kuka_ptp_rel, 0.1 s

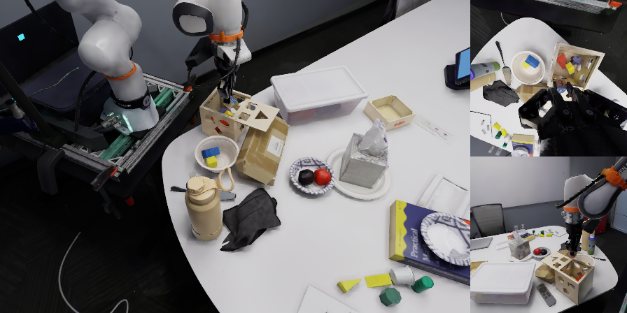R joints 15 -26 3 -165 0 140 7, 327 98 201, 2 -2 -100, -16 99 -2, 31. Camera 662 -571 834, -26 56 -79, 91 42 0

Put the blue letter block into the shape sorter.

PTP_REL {A1 0.53, A2 0.36, A3 0.19, A4 0.15, A5 0.01, A6 0.12, A7 -0.53}
GRIP(0.1)
